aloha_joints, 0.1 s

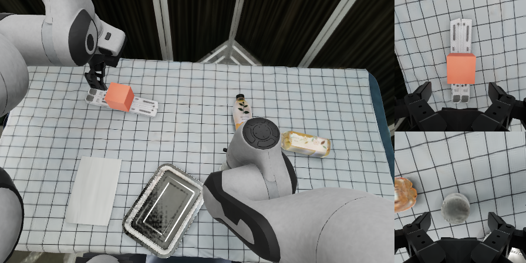R joints 5 -6 17 -162 4 157 74, 344 -116 86, 1 0 -100, -98 18 -1, 85. L joints 4 12 0 -119 0 131 58, 580 290 186, 1 0 -100, -99 15 -1, 85. Camera 167 0 845, 36 1 -93, 8 -100 2
[0.064, 0.206, 0.001, -2.072, -0.003, 2.288, 1.008, 1.00, 0.085, -0.109, 0.303, -2.832, 0.069, 2.733, 1.298, 1.00]

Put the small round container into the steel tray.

[0.065, 0.217, 0.002, -2.057, -0.002, 2.274, 1.008, 1.00, 0.084, -0.052, 0.311, -2.807, 0.047, 2.760, 1.341, 1.00]
